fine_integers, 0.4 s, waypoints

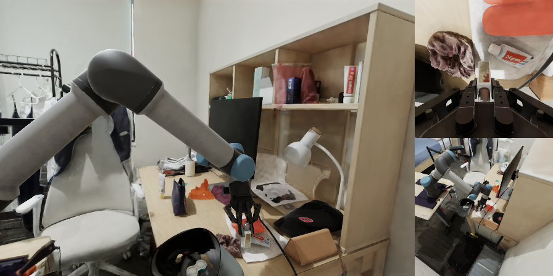R 674 -49 66, -22 -53 -82, 93 -38 -1, 21. Camera 223 -483 451, 55 83 -14, 84 -55 3
67377,-4883,6551,22498,15197,-7177,2094

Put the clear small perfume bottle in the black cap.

67522,-4828,10335,22495,15160,-7086,0
